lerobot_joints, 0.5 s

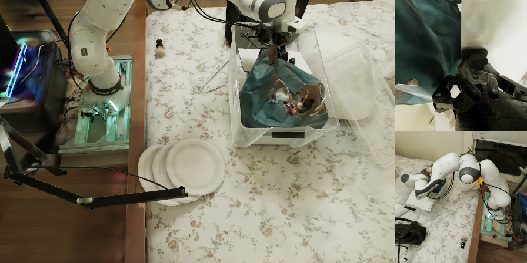R joints 8 39 -1 -86 -26 127 26, 730 29 197, 12 -35 -93, 5 94 -34, 61. Camera 310 -715 1068, 4 46 -89, 100 -8 1
{"j1.pos": 8.5, "j2.pos": 39.2, "j3.pos": -0.6, "j4.pos": -86.5, "j5.pos": -25.9, "j6.pos": 126.9, "j7.pos": 25.8, "grip.pos": 69}

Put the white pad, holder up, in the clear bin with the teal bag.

{"j1.pos": 8.3, "j2.pos": 41.3, "j3.pos": -1.2, "j4.pos": -86.4, "j5.pos": -27.3, "j6.pos": 130.4, "j7.pos": 26.6, "grip.pos": 86}
